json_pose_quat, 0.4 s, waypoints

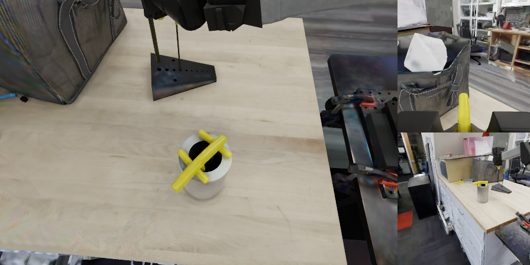R 618 -181 271, 59 -79 -18, -80 -60 -2, 15. Camera 483 277 574, 3 -46 -89, -100 -7 1
{"arm": {"position": [0.618, -0.181, 0.271], "rotation": [0.282, 0.682, -0.350, 0.577], "gripper": 0.015}}

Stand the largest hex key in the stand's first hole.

{"arm": {"position": [0.620, -0.187, 0.254], "rotation": [0.269, 0.684, -0.364, 0.573], "gripper": 0.000}}
